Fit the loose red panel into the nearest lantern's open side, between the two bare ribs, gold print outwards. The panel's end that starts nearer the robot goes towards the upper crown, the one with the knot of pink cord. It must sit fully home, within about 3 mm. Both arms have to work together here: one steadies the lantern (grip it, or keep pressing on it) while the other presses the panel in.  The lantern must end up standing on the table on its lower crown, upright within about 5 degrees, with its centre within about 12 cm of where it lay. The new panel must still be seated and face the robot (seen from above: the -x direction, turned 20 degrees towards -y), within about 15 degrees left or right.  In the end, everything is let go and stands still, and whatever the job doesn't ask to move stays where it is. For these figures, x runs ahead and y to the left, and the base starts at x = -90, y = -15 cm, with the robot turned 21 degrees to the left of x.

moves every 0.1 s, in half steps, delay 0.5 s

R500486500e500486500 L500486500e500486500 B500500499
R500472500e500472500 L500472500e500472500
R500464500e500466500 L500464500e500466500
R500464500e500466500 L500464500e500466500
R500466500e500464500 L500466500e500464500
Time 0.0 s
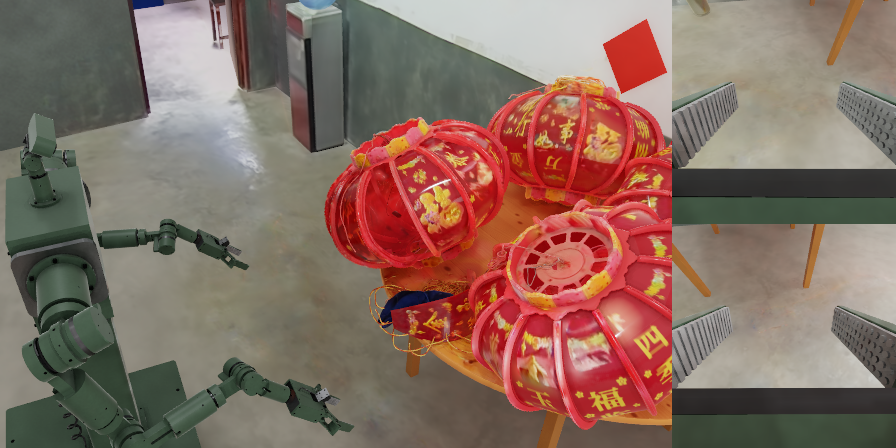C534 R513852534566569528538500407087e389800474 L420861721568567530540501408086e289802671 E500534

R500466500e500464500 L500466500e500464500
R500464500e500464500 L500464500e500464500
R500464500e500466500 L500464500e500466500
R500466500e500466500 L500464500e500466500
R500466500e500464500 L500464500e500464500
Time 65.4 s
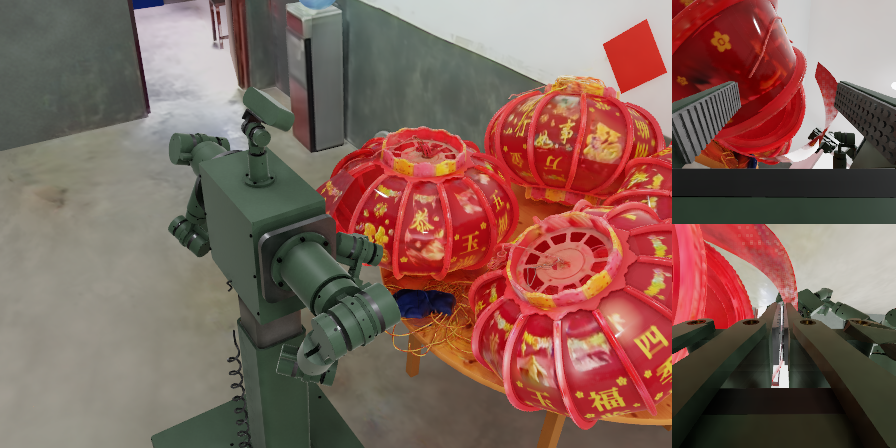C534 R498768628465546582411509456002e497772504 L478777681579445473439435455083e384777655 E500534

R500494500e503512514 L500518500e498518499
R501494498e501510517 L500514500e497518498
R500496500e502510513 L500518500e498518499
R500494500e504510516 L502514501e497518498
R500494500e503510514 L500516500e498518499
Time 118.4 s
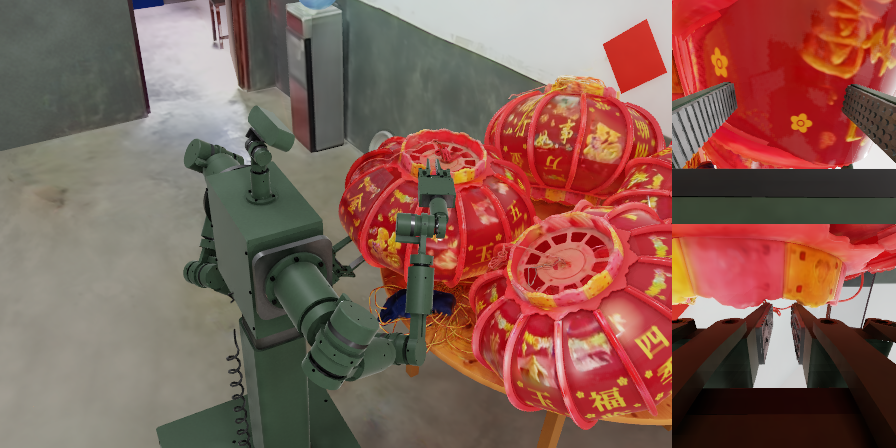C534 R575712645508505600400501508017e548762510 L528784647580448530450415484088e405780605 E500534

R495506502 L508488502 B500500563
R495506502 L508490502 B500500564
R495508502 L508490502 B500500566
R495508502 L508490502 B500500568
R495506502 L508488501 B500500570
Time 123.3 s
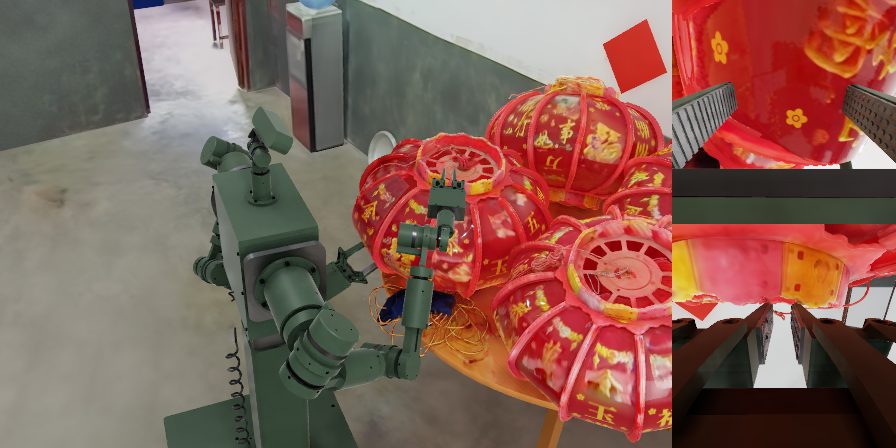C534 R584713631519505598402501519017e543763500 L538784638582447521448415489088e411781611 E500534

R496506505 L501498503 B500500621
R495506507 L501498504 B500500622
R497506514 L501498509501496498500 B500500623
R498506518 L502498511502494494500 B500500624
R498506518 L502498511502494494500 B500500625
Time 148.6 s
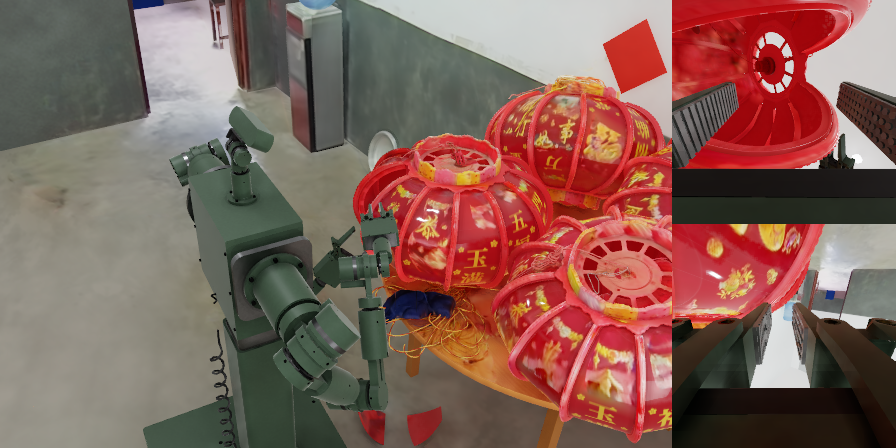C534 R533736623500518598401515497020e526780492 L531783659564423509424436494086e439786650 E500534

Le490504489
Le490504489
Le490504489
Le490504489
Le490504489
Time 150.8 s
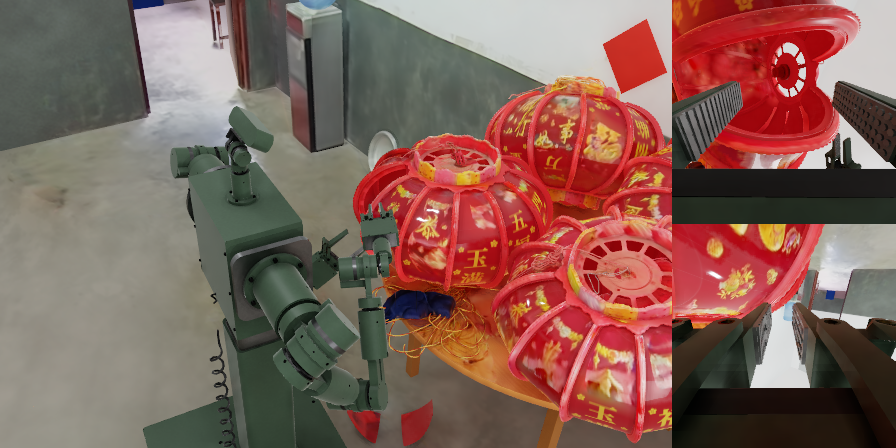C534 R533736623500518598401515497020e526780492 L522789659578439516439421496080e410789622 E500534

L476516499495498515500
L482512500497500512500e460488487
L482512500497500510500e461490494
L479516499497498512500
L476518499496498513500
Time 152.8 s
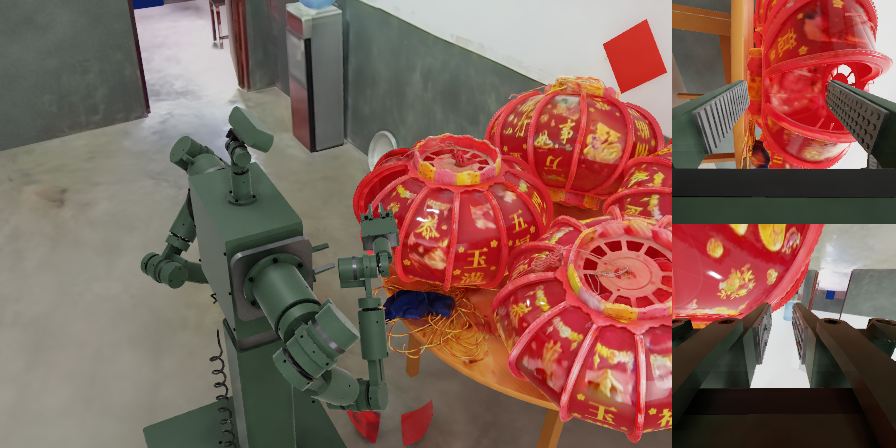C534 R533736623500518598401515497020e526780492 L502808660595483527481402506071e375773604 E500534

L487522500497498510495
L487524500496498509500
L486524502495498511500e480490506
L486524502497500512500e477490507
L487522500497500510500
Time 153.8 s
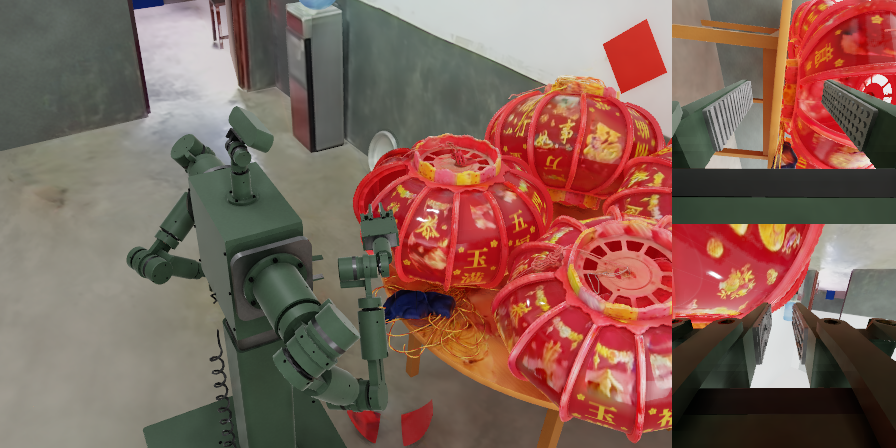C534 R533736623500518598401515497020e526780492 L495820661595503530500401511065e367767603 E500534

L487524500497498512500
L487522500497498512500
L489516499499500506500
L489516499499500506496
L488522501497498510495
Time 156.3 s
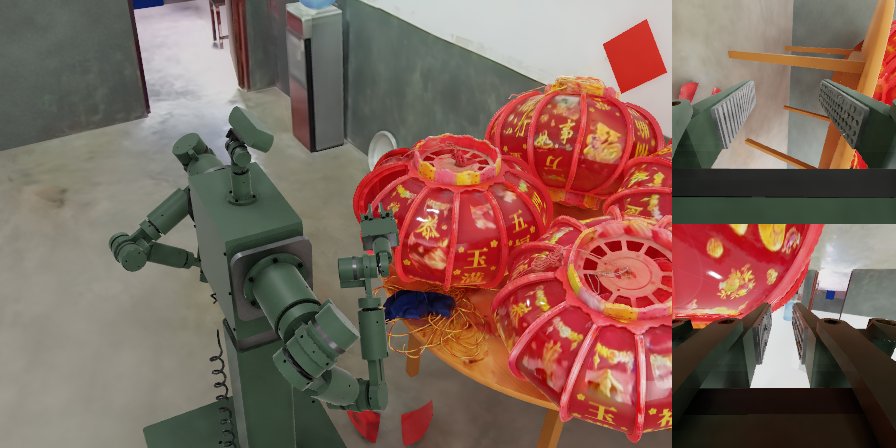C534 R533736623500518598401515497020e526780492 L478850662582547533541412525060e353761611 E500534

L483520498499500506500
L484520497497500507500e492500512
L484520497497498507500
L484520497499500506500
L482522496499500506500
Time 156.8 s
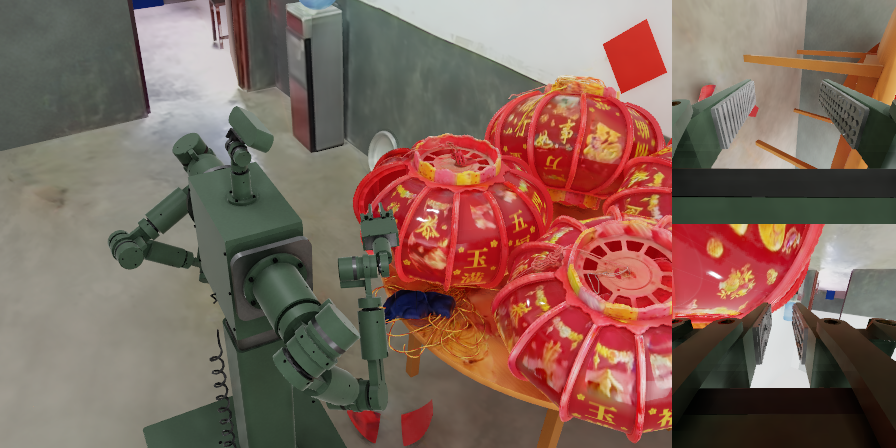C534 R533736623500518598401515497020e526780492 L473856662578553532547416527060e351761614 E500534

L487514498
L487514498498498504500
L482520496497498505500
L483520494497500505500
L482520496498500508500
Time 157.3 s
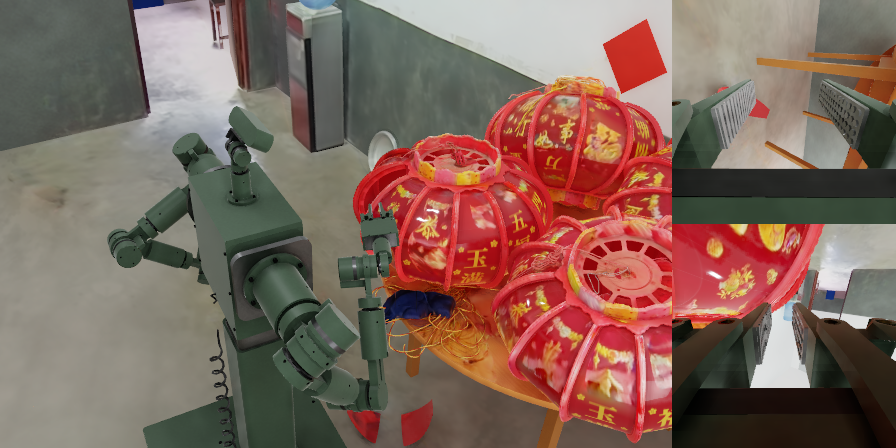C534 R533736623500518598401515497020e526780492 L469862661575559532552419528060e350761615 E500534

L482520496498498508500
L482520496
L488514497498500504500
L487514498497498505500
L486518498497500505500
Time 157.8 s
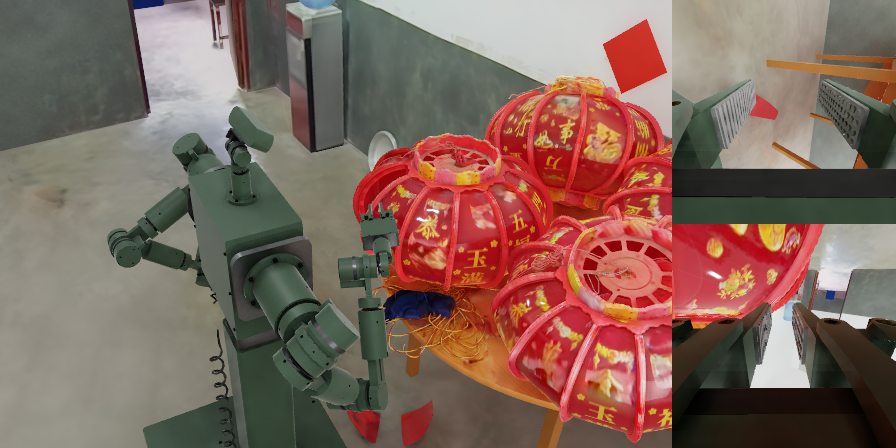C534 R533736623500518598401515497020e526780492 L465867660571563531556422530060e350761616 E500534

L484520497499500506500
L484520497499498506500e503500493
L482520496497498505500
L482520496497500505500
L490512497
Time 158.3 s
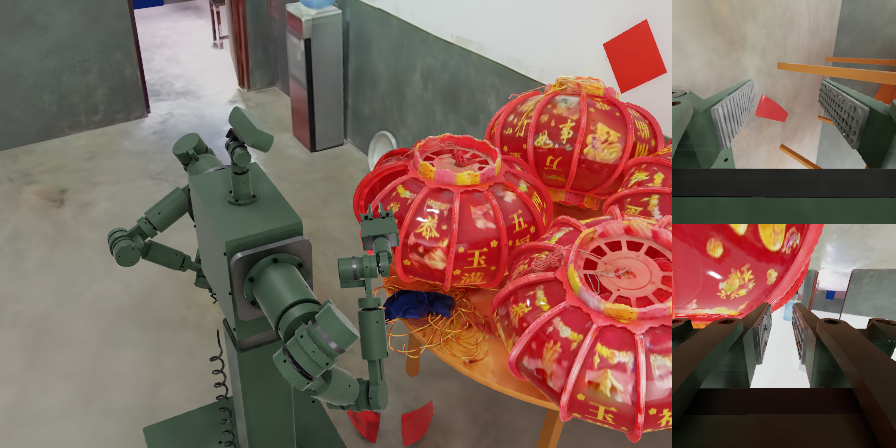C534 R533736623500518598401515497020e526780492 L461872659568567531559426532060e350761617 E500534

L492510498498498504500
L484518497499498506500
L482520496499500506500
L484520497497500505500
L484520497497498505500
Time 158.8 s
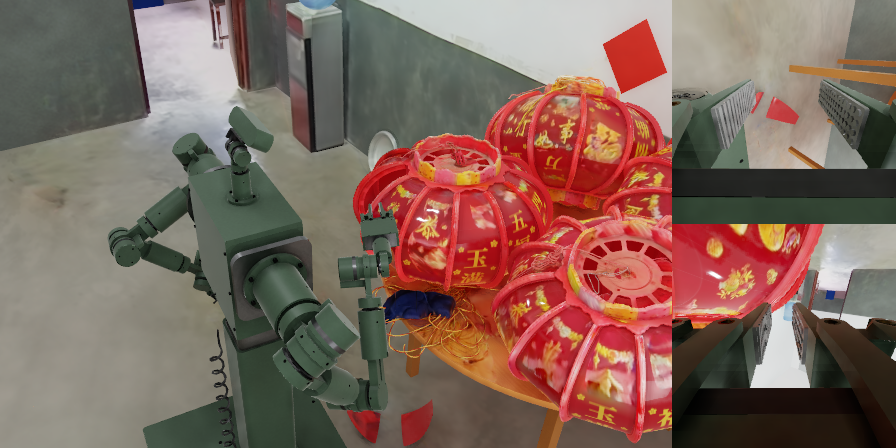C534 R533736623500518598401515497020e526780492 L456877658564571530563429533060e349762618 E500534

L484518497499498506500
L484518497499500506500
L484520497497500505500
L484520497497498505500
L484520497499498506500
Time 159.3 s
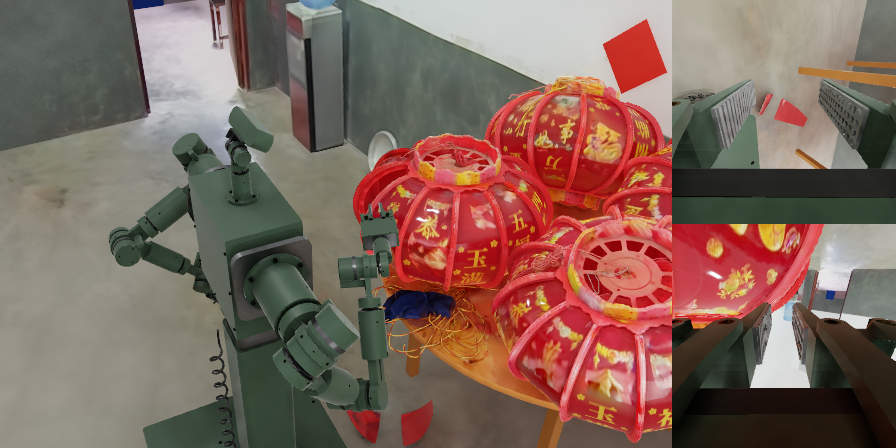C534 R533736623500518598401515497020e526780492 L452883657559575530566434535060e350762619 E500534

L484520497499500506500
L488514497
L488514497498498504500
L484518497497498505500
L484520497497500505500
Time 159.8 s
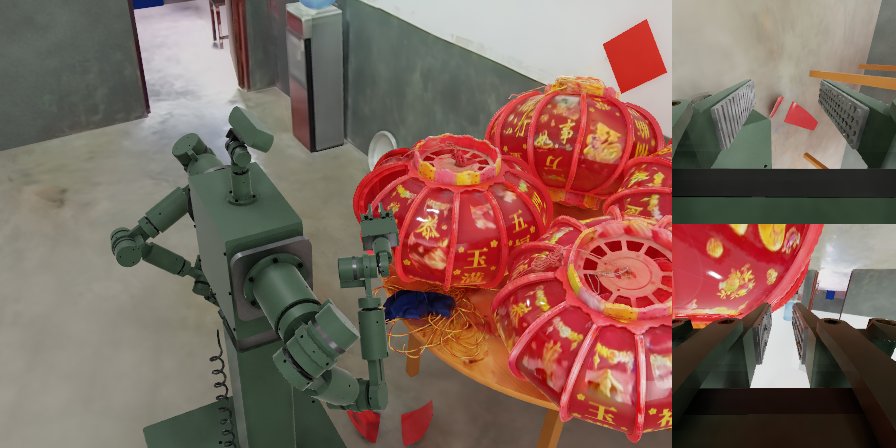C534 R533736623500518598401515497020e526780492 L447889656554579529570439537060e350764620 E500534

L482520496499498506500
L484518497499498506500
L484520497497500505500
L484520497497500505500
L484520497499498506500
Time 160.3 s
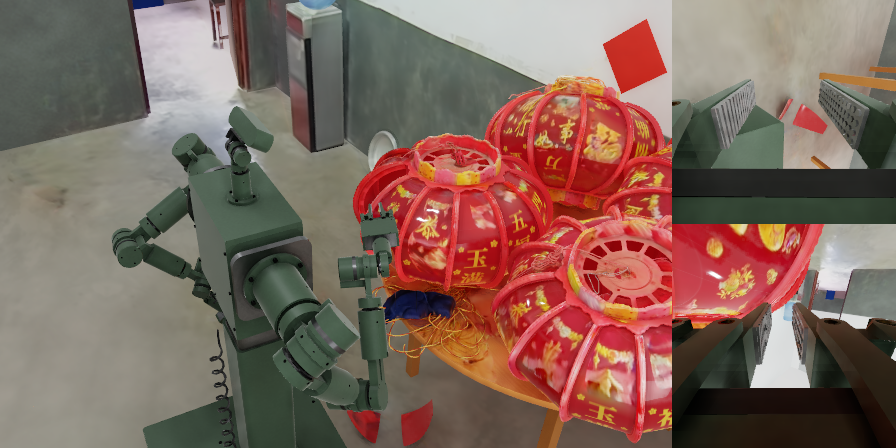C534 R533736623500518598401515497020e526780492 L443893655551582528572442538060e351765621 E500534

L484520497499498506500
L487514498
L488514497498500504500
L486516498497500505500
L487516498497500505500
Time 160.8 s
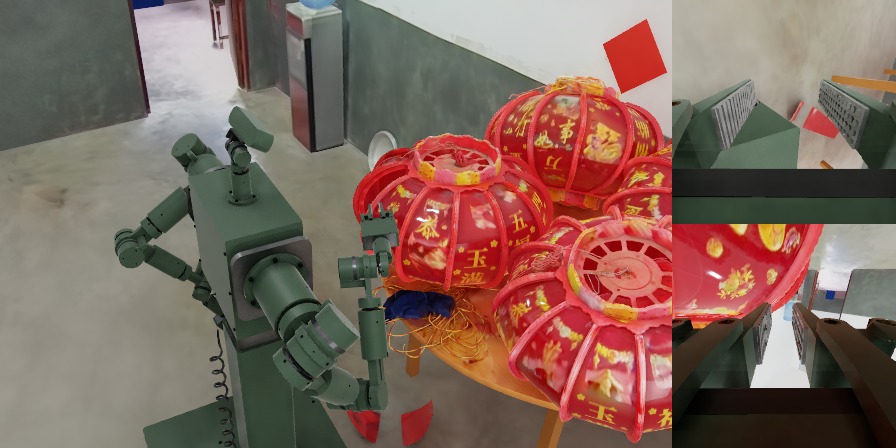C534 R533736623500518598401515497020e526780492 L438900653545585527575448540060e352766623 E500534

L488514497499498506500e507504495
L490512497e508502488
L490512497498500504500
L489510499
L492508498e505502494
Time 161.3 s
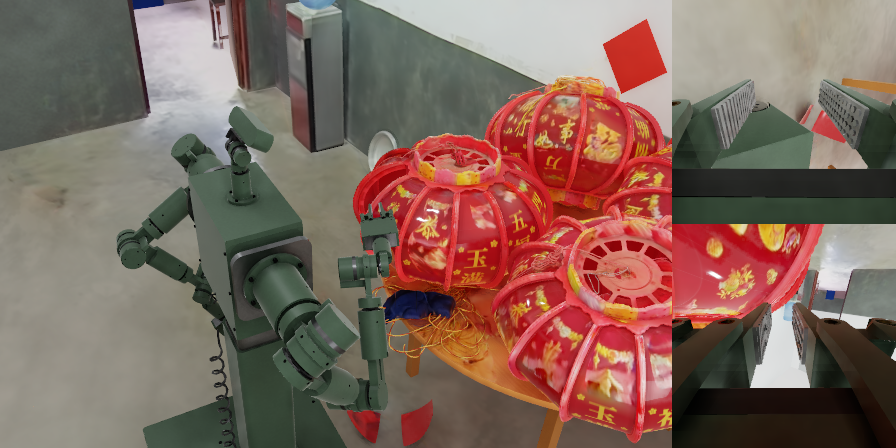C534 R533736623500518598401515497020e526780492 L434904653540588526578452541060e353768624 E500534

L492508498499498502500
L494508499498498504500
L494508499
L494506499
L496504500499500502500
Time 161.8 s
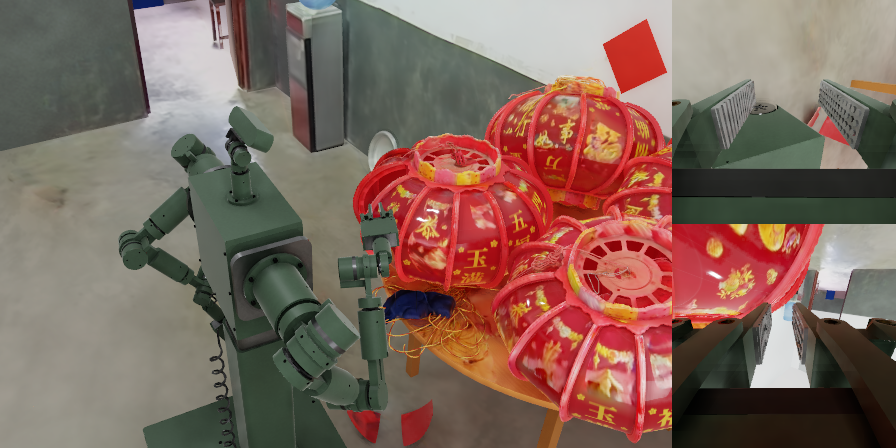C534 R533736623500518598401515497020e526780492 L431907652538589525579454541060e354769624 E500534

L496504500
L496504498501500503500
L496504498
L498504499
L497504501
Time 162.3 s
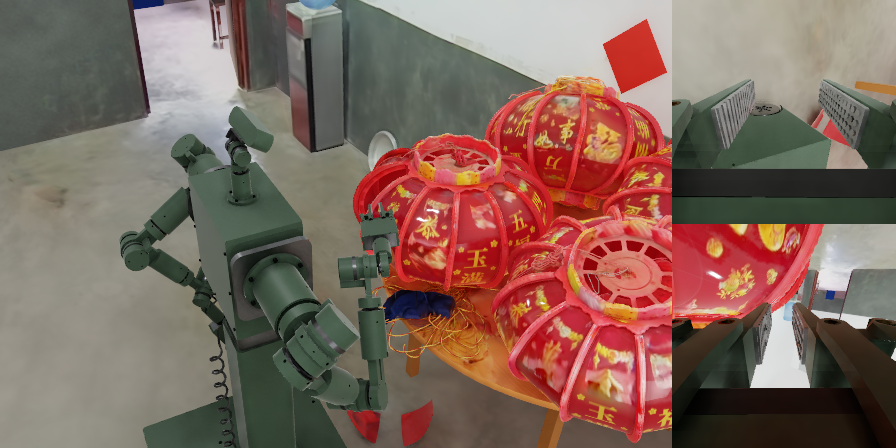C534 R533736623500518598401515497020e526780492 L430909652536590525580456542060e354769624 E500534

L497502501499498502500
L496502500
L498502499
L498504499
L498504499
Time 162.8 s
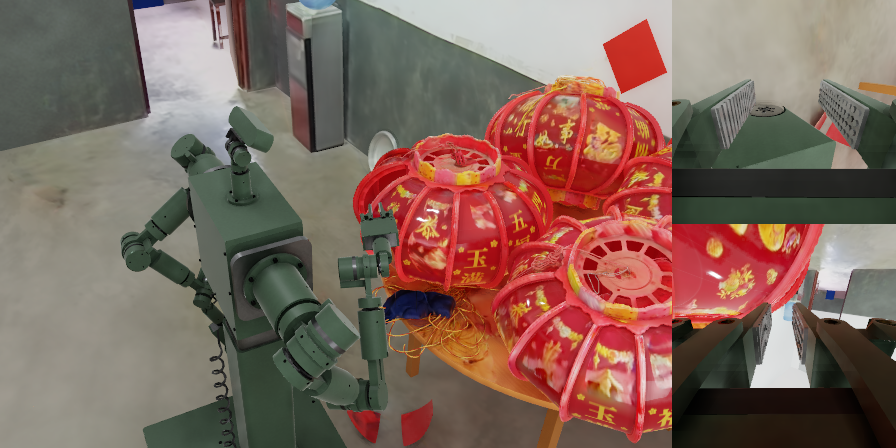C534 R533736623500518598401515497020e526780492 L429910651535590525580458542060e355770624 E500534

L496502500499500502500
L496502500
L498502499
L498502499
hold
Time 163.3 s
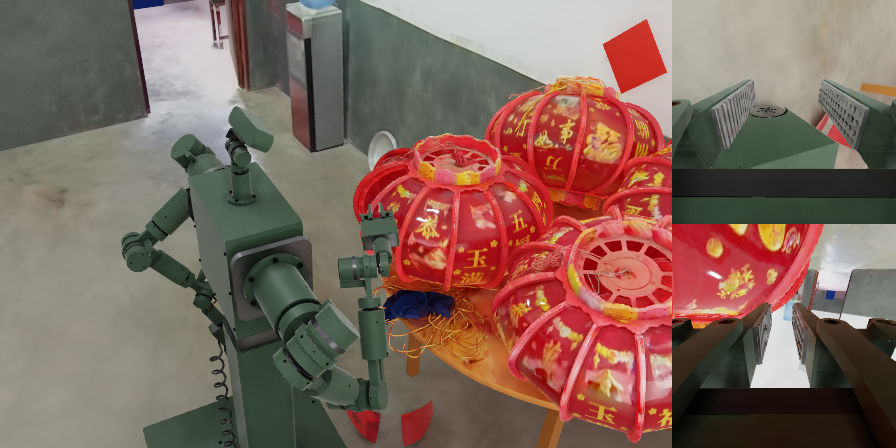C534 R533736623500518598401515497020e526780492 L428911651534591525580458543060e355770624 E500534

hold
hold
hold
B499501494
B500501488
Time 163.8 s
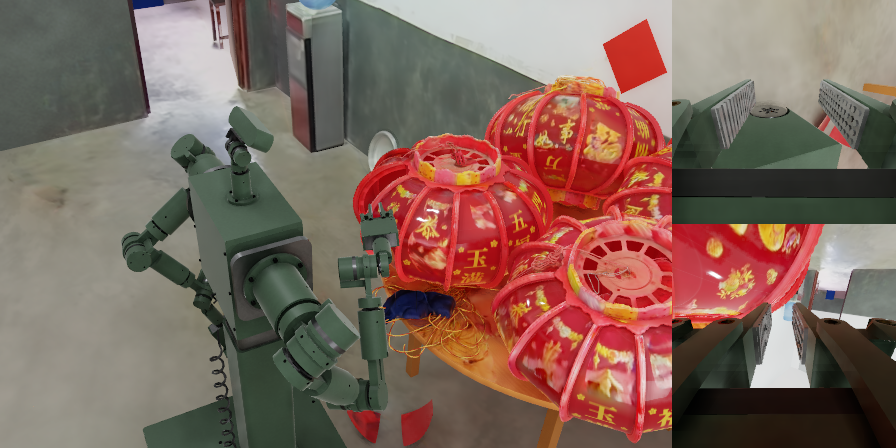C534 R533736623500518598401515497020e525780492 L427912651534591525581459543060e356770625 E500534

B500501483
B500501481
B501500480
B501500480
B501501479
B502501479
B502501479
B502501479
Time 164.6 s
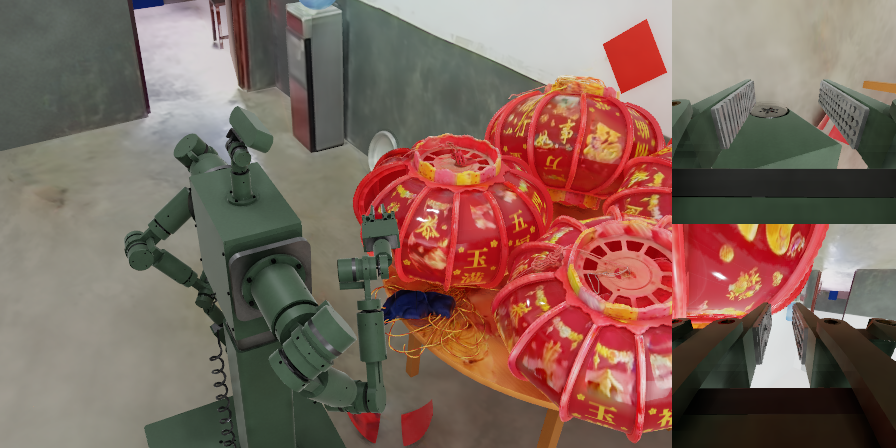C534 R535736621503518598401515500020e524780490 L431912651534591524582459540060e358770627 E500534

B502501479
B502501479
B502501479
B502501479
B502501479
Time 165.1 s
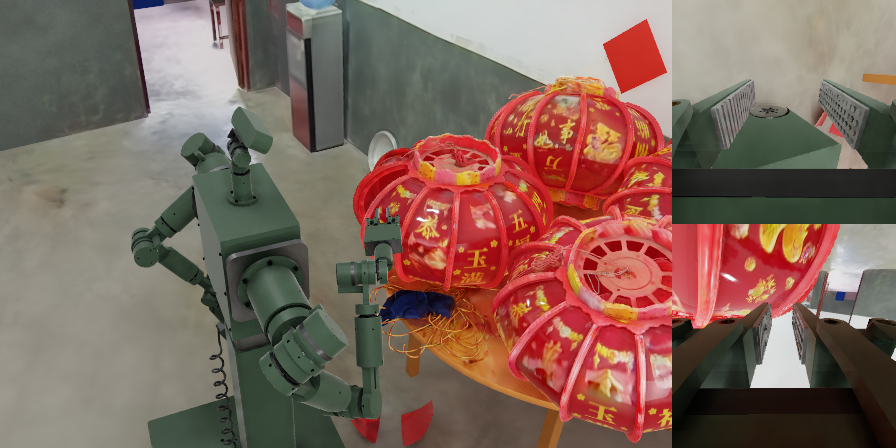C534 R539736616508518598401515505020e521780485 L436912652535591522584459536060e362770631 E500534

B502501479
B502501479
B502501479
B502501479
B502501479
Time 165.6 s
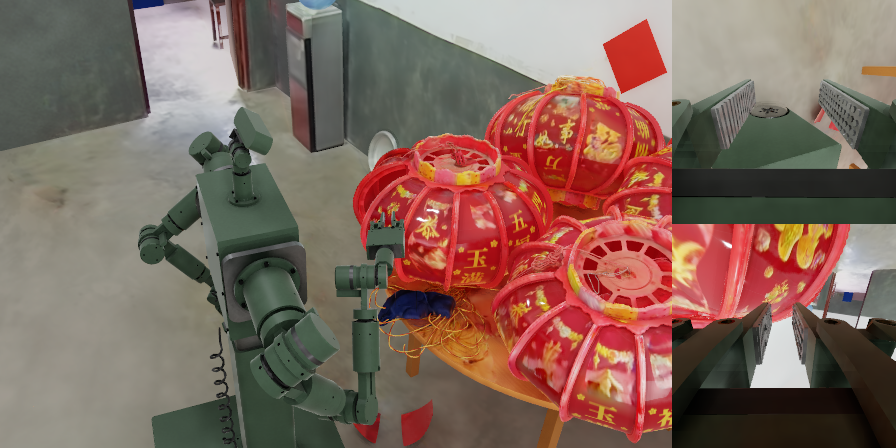C534 R542736611512518598402515510020e518780482 L441912652536591520585459532060e366770635 E500534

B502501479
B502501479
B502501479
B502501479
B502501479
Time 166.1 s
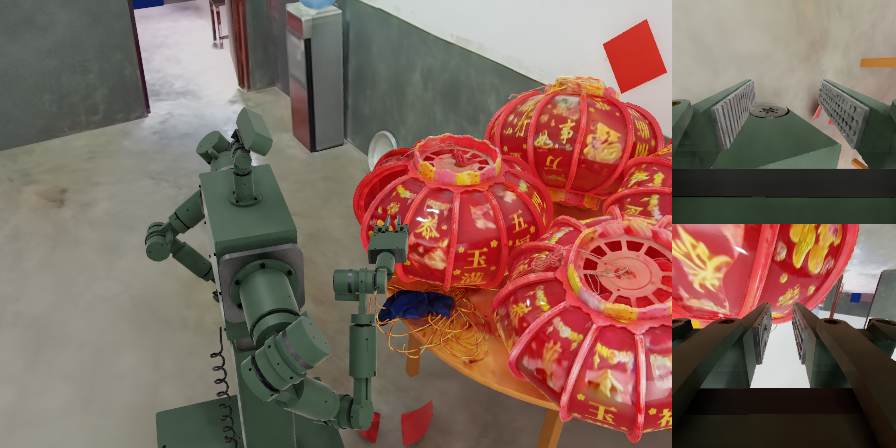C534 R546736606518518597402515515020e515780478 L447912652537591518587459528060e371770639 E500534

B502501479
B501501479
B501501479
B502501479
B502501479
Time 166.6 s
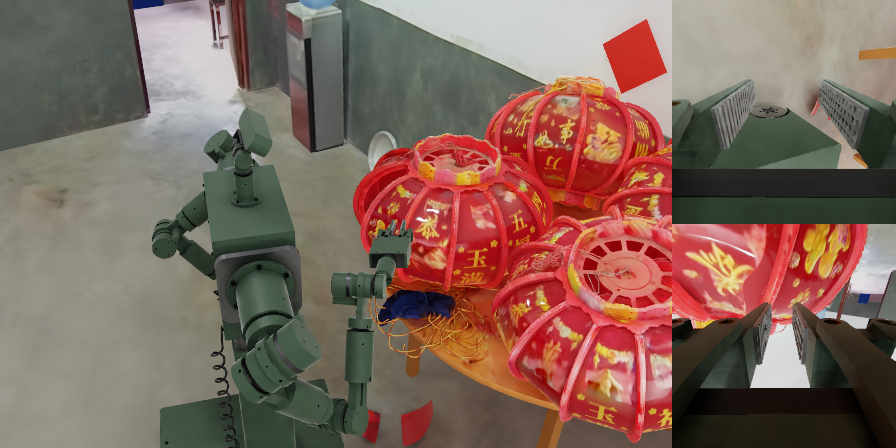C534 R549736601522518596403515520020e512780475 L453912652538591516588459523060e376770642 E500534

B502501479
B502501479
B502501479
B502500479
B502500479
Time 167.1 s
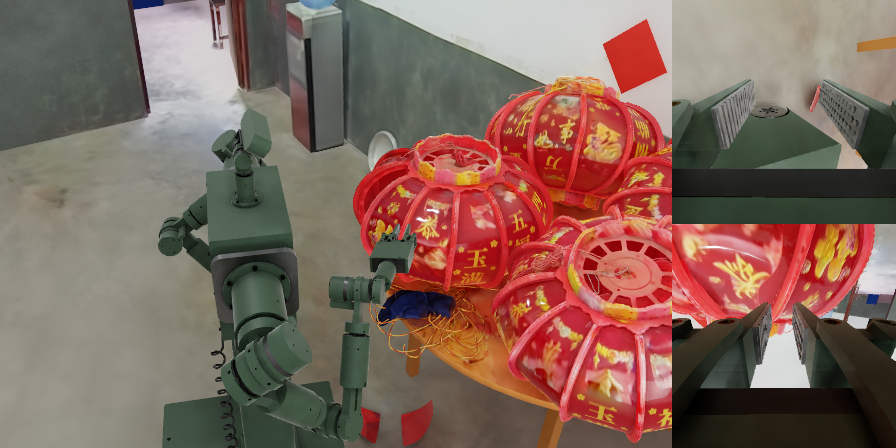C534 R552736596527518595404515525020e508780471 L458912651539591514589459519060e381770645 E500534

B502500479
B502500479
B502500479
B502500479
B502500479
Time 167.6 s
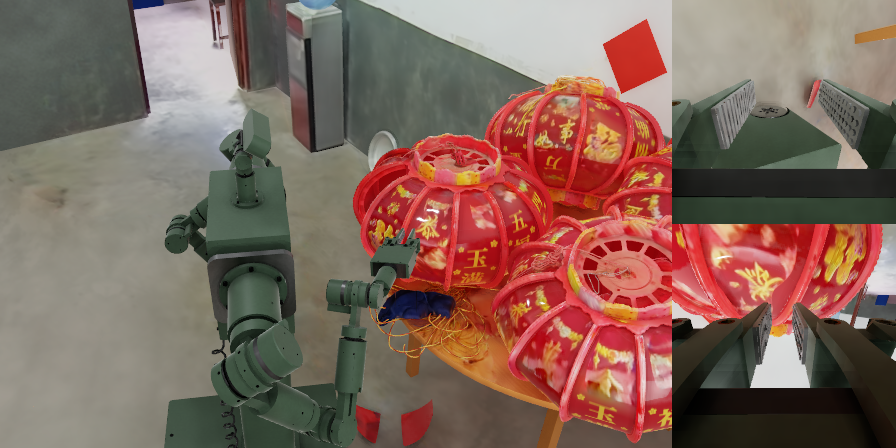C534 R554736590532518593405515529020e505780468 L463912651540591512590459514060e386770648 E500534

B502500479
B502500479
B502500479
B502500479
B502500479
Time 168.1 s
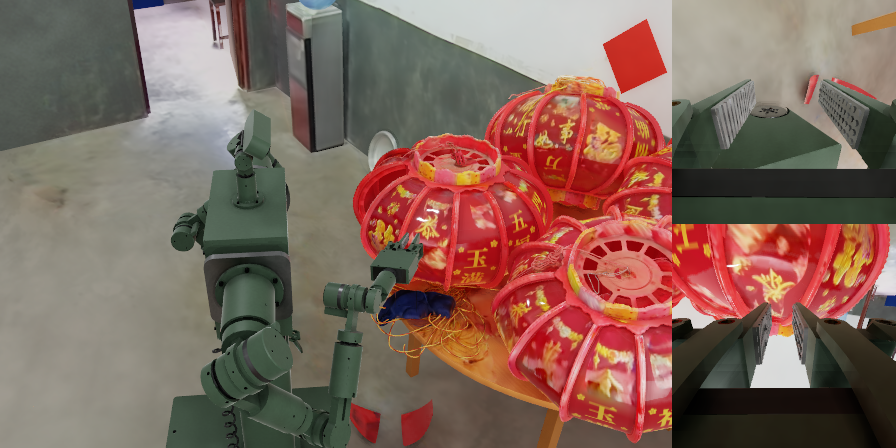C534 R556736586536518592407515533020e502780466 L468912650540591511590459511060e391770651 E500534

B502500479
B502500479
B502500479
B502500479
B502500479
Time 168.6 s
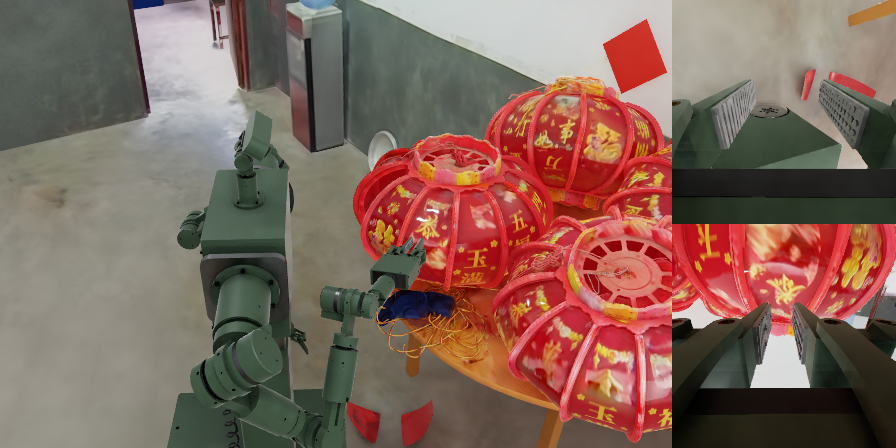C534 R559736579541518590409515538020e497780463 L474912648541591508591459506060e397770654 E500534

B502500479
B503500479
B503500479
B503499479
B502499479
